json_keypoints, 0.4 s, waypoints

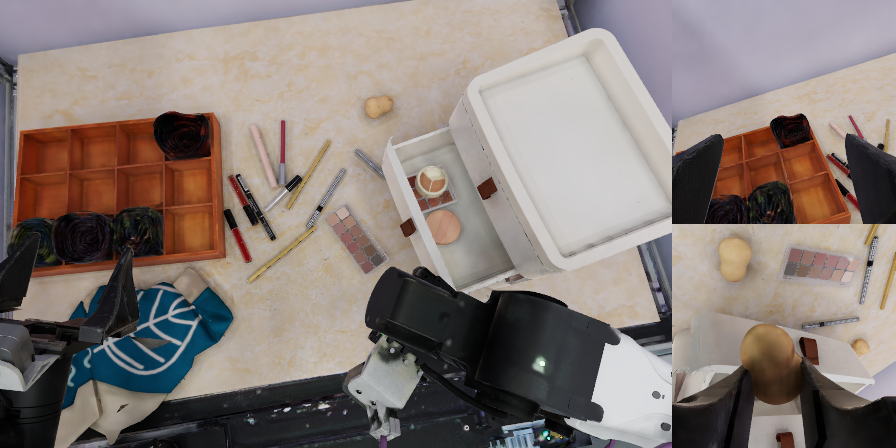R 181 -102 198, 17 21 -96, 72 64 27, 29. L 276 263 318, 94 -30 13, -29 -95 -15, 89. Camera 157 6 764, 23 -4 -97, -16 -99 0
{"right": {"points": [160.9, -127.3, 313.9, 163.8, -117.9, 191.8, 199.1, -86.3, 205.0]}, "left": {"points": [163.0, 299.1, 301.9, 260.7, 210.9, 309.5, 291.8, 314.3, 325.6]}}

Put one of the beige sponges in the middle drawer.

{"right": {"points": [199.0, -219.8, 321.9, 212.6, -204.4, 202.6, 242.8, -197.7, 211.3]}, "left": {"points": [163.1, 299.2, 302.1, 260.7, 211.0, 309.8, 291.8, 314.3, 325.9]}}
